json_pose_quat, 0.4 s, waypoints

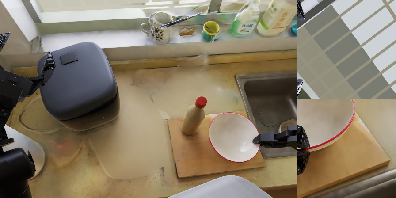R 342 -368 89, 22 54 -81, -30 -75 -59, 6. L 578 310 405, 97 -22 9, -12 -78 -61, 92. Camera 149 34 821, 48 -4 -88, -8 -100 0
{"right": {"position": [0.342, -0.368, 0.089], "rotation": [0.302, -0.935, 0.177, -0.058], "gripper": 0.006}, "left": {"position": [0.578, 0.310, 0.405], "rotation": [0.160, -0.609, 0.290, -0.721], "gripper": 0.092}}

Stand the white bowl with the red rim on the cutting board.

{"right": {"position": [0.345, -0.368, 0.066], "rotation": [0.304, -0.934, 0.180, -0.059], "gripper": 0.000}}
